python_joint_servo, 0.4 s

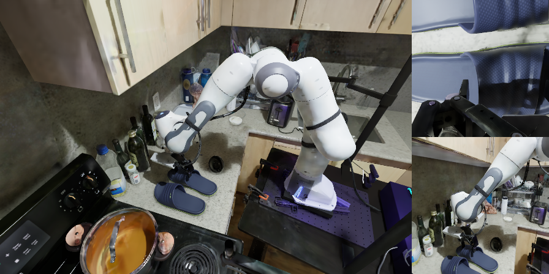R joints 25 34 -6 -111 8 132 107, 531 195 53, -22 -1 -98, 97 -9 -21, 87. Camera 120 721 816, 37 -69 -62, -88 -47 0
arm.servo_j([0.428, 0.588, -0.101, -1.930, 0.143, 2.304, 1.876])
arm.gripper.move(0.087)

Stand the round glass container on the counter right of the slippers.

arm.servo_j([0.430, 0.582, -0.103, -1.938, 0.141, 2.305, 1.877])
arm.gripper.move(0.088)
